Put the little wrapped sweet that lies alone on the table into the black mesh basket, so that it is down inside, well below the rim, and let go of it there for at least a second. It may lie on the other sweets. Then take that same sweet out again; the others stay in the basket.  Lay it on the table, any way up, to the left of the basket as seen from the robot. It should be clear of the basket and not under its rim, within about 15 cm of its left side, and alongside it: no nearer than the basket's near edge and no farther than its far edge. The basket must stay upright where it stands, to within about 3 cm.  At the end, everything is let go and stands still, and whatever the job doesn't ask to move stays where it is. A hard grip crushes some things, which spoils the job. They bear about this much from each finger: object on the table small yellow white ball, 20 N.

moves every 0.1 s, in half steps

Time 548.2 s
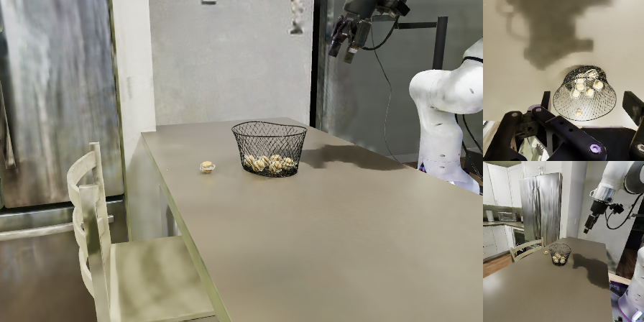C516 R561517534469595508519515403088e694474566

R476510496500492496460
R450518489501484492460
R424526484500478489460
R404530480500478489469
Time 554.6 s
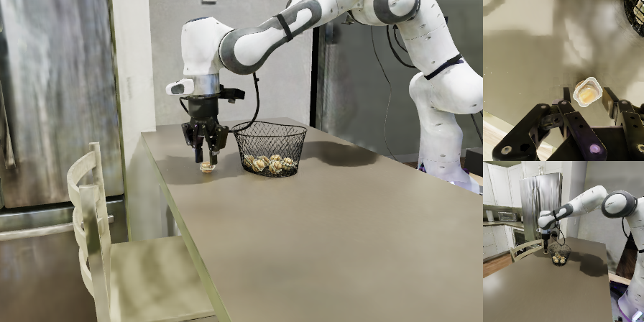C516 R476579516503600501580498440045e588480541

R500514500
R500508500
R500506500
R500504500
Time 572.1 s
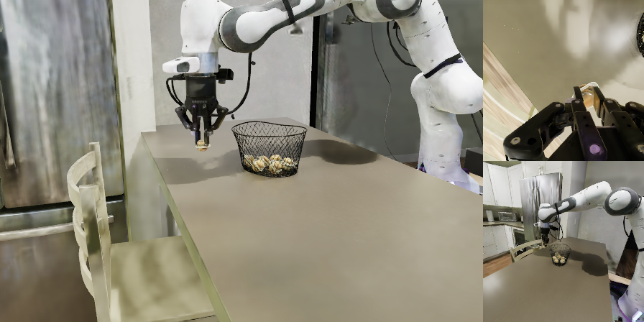C516 R475563515499600500598501479019e591476544

R592368499503466497500
R609406500502468496500
R619440502502472496500
R625468504502474496500
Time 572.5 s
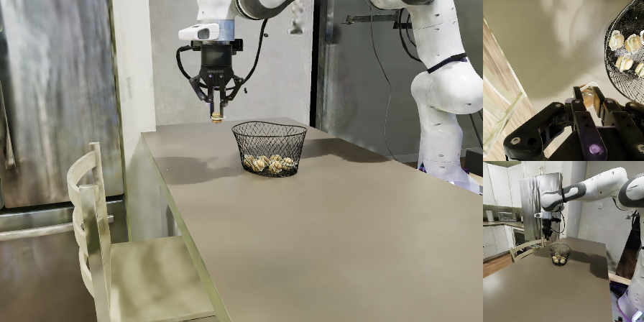C516 R486547513499600500600501495019e602468545

R602488507502482496500
R602498507502484496500
R602504506501482498500
R604506502500482500500
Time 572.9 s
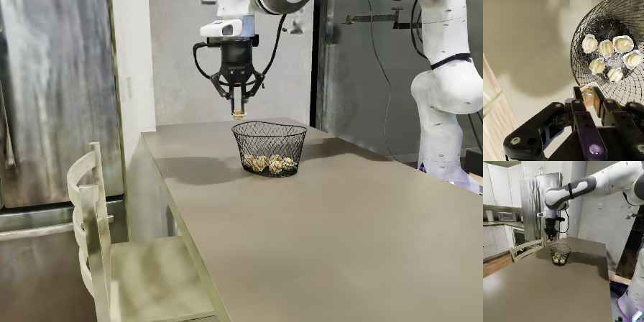C516 R499546513501600502600499504019e612463547

R589504502497484501500
R582502501497486503500
R574502502497488503500
R566502498495490502500
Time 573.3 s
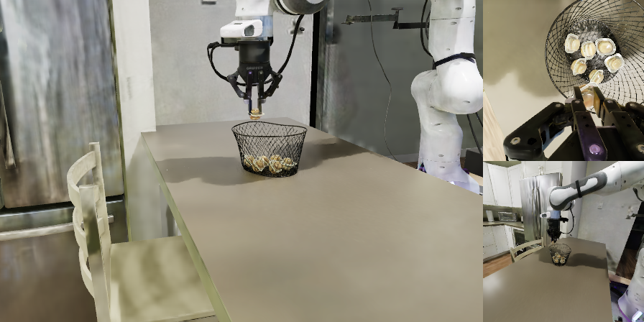C516 R509546513501600503599499512019e621459548

R560502498496492500500
R550502496496494500500
R543502492493494501500
R538502493493496501500
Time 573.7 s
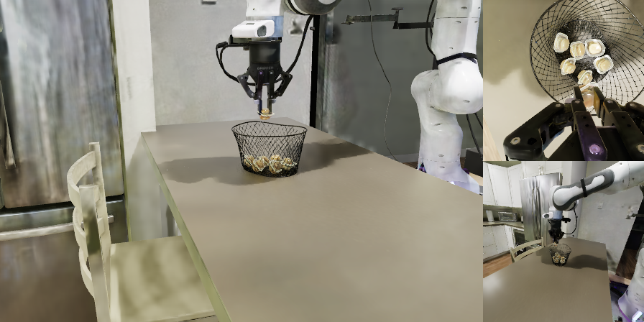C516 R514546513500600504599499516019e626458549

R536502492493496501500
R534502491493496501500
R533500488493496501500
R529500489493498501500
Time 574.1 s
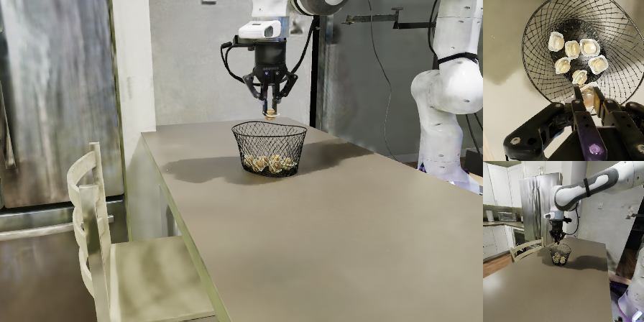C516 R517546513500600504598499518019e629457549

R522500490491500500500
R517500490491500500500
R513500490492500499500
R512500492494502499500
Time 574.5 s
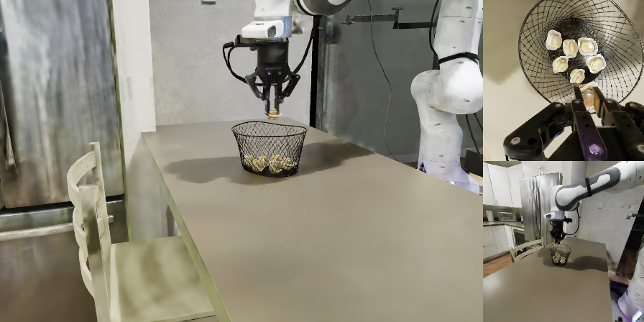C516 R518546513500600504598499519019e630457549

R510500491494502499500
R510500493494502499500
R508498497
R504498500
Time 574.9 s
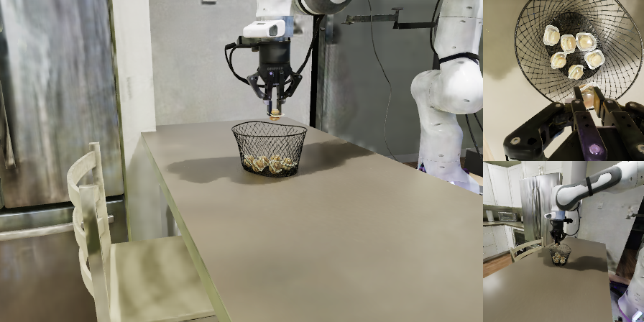C516 R520546512500600501598499518019e631457549

hold
hold
hold
hold
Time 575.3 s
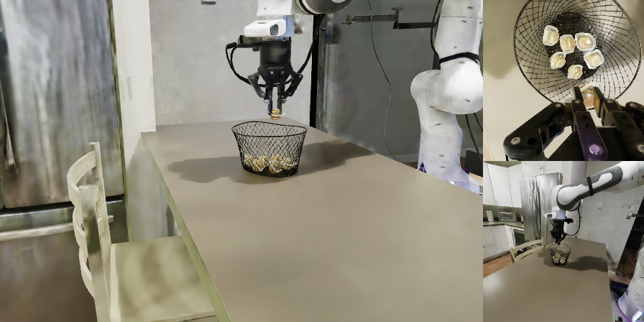C516 R520546512500600501598500518019e632457550

hold
R497516503
R497530507
R495556515
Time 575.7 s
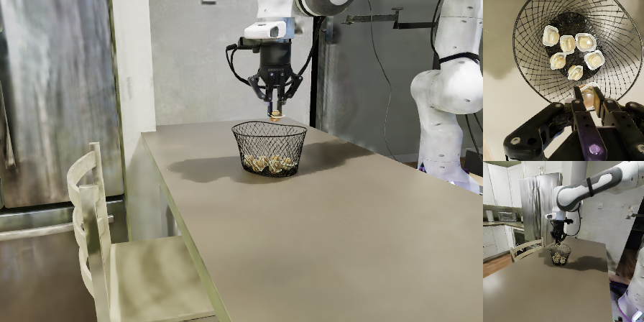C516 R520548512500600501598500518019e632457550

R493578521
R491594525
R491602525
R490588522
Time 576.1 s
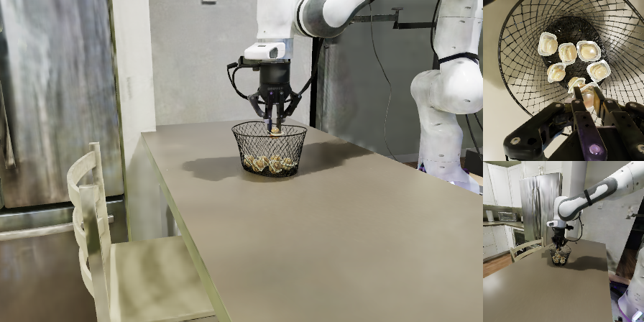C516 R520560516500600500598500518019e629457550

R491580516
R491568511
R490560507
R491542505
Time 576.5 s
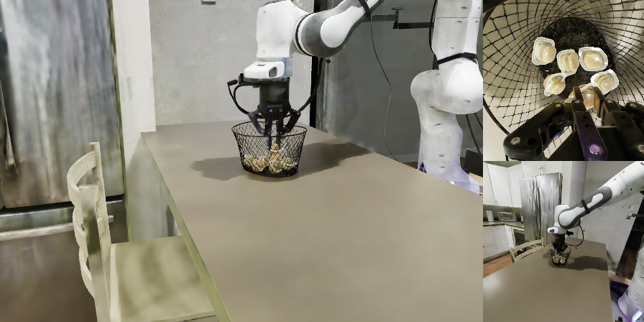C516 R520570517500600500598500518019e626458549

R491536505
R489532504
R491532505
R491530505
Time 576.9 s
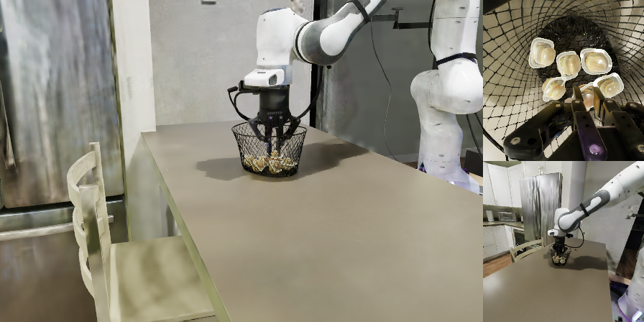C516 R520574517500600500598500518019e624458549

R491530505
R491528505
R491526505
R491524505
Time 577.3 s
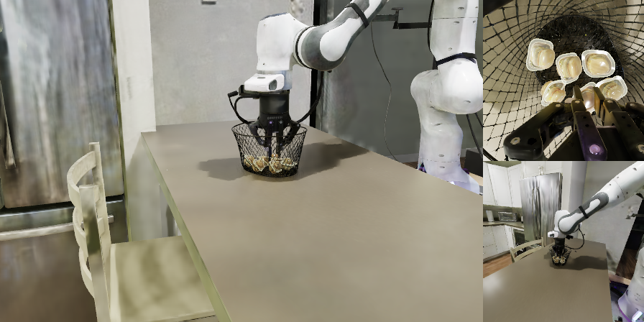C516 R520577517500600499598500518019e623459549

R491522505
R491518505503498499523
R491514505503498499523
R491512505504498500520
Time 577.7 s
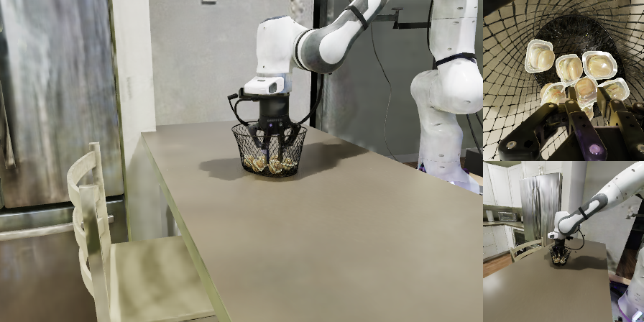C516 R520578517500600499598500518035e622459549

R491510505504498502511
R491508505
R491508505
R494506504
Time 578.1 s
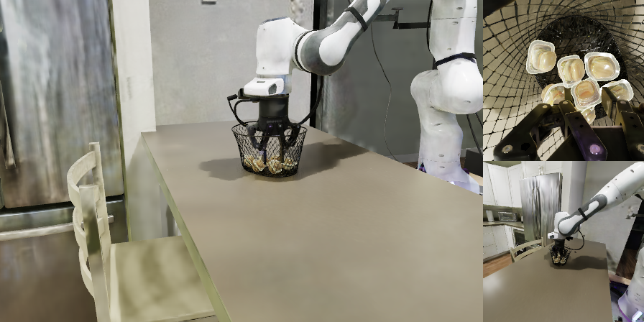C516 R519579517500600500598500518042e622459548

R494504504
R496502500
hold
hold
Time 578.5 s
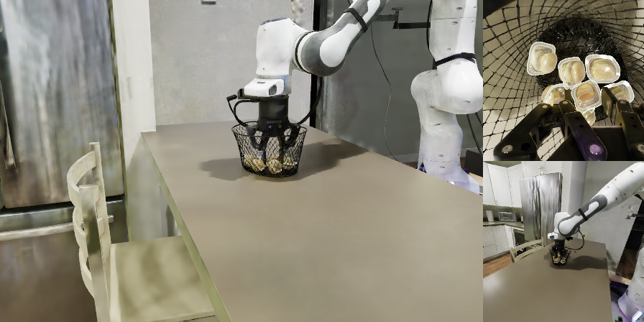C516 R519579518499600501598500519042e622459548

hold
hold
hold
hold
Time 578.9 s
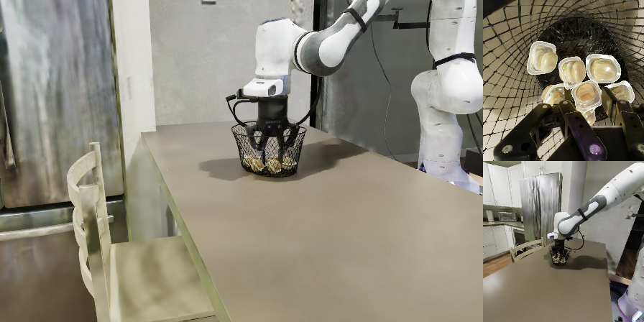C516 R519579517499600501598501519042e621459548

hold
hold
hold
hold
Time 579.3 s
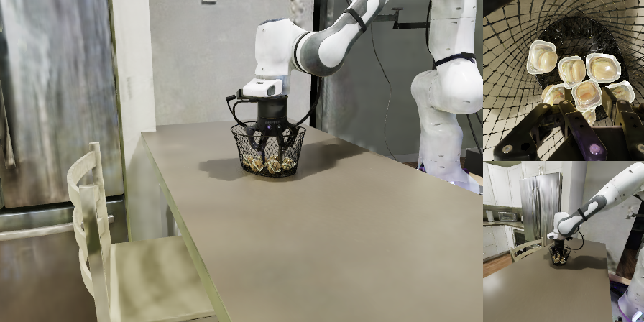C516 R518579517499600501598500519042e621459548

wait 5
R500498504
R501496507
R501496507
R501496507
R501496507
R502496505
R502496505
R503496503
R503496503
R502496501
R502496501
R502496501
R502496501
R502496501
R502496501
hold
hold
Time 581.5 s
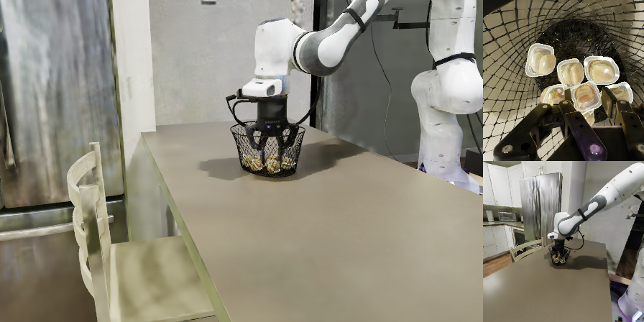C516 R518579518500600501598500518042e621459548

hold
hold
hold
hold
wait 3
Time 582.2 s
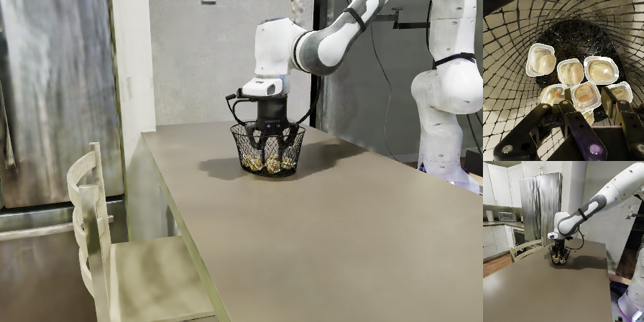C516 R518579518499600501598500518042e621459549

R501500498498500499477
R501500498498500499477
R501500498498500499480
R501500498498500499490
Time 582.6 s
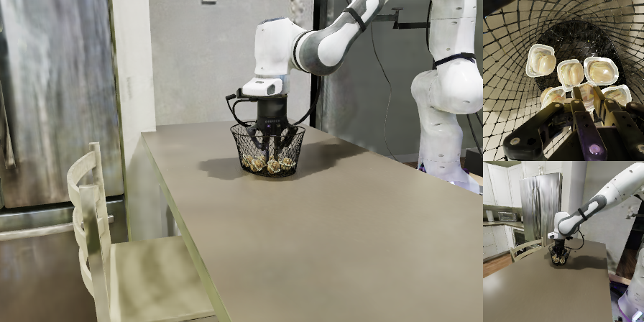C516 R518579519500600501598500519020e621459549

hold
hold
hold
hold
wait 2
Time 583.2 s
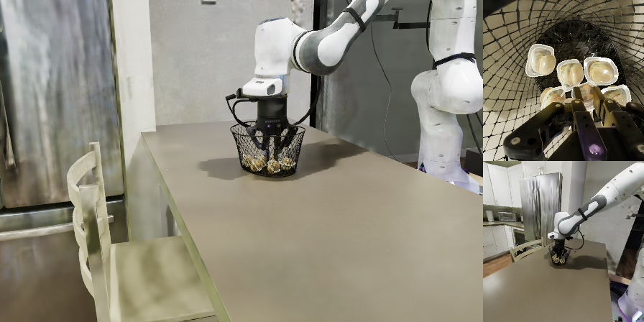C516 R519579518500600501598500519019e621459549

hold
hold
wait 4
R500490500
R500478500
